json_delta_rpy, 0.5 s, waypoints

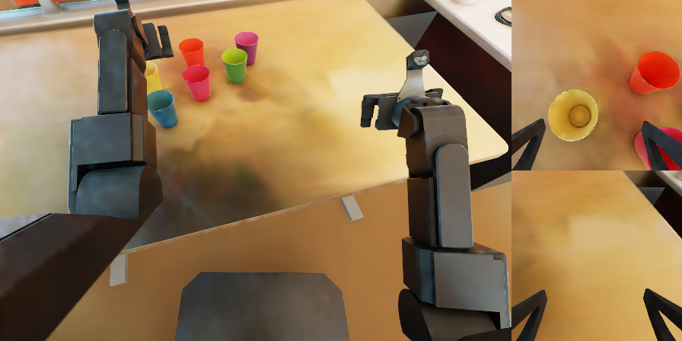R 604 -271 134, 84 -8 -54, -1 -99 14, 99. L 767 313 145, 68 18 -71, 26 -97 0, 99. Base. Camera 217 25 508, 49 0 -87, 1 -100 0

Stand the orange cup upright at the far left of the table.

{"left": {"position": {"x": -0.1, "y": 0.0, "z": -0.3}}, "base": {"forward": 23.2, "left": -5.7, "turn_left": -1.1}}
